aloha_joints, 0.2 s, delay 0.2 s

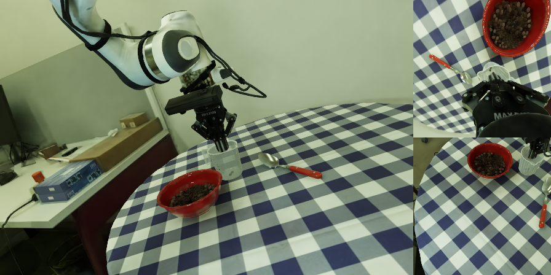R joints 5 46 1 -93 -3 139 -6, 688 68 85, 0 -1 -100, -24 97 -1, 6. Camera 149 -384 348, 70 65 -30, 56 -76 -32
[0.080, 0.797, 0.020, -1.620, -0.049, 2.419, -0.108, 0.07]

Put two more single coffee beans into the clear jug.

[0.078, 0.857, 0.027, -1.586, -0.054, 2.451, -0.128, 0.20]
